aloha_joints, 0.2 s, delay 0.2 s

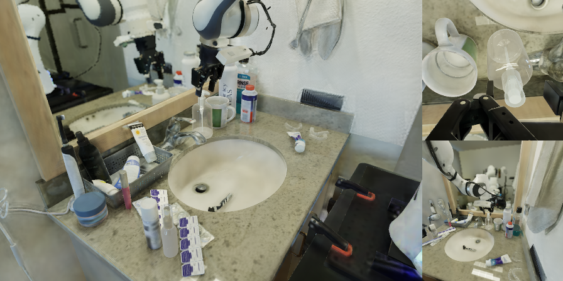R joints 0 27 -11 -105 10 144 -16, 690 -115 177, 21 0 -98, 3 100 1, 62. Camera 112 575 504, 54 -68 -50, -78 -62 0
[0.001, 0.475, -0.187, -1.832, 0.181, 2.509, -0.285, 0.71]

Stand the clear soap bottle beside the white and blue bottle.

[-0.010, 0.533, -0.175, -1.815, 0.204, 2.575, -0.303, 0.71]
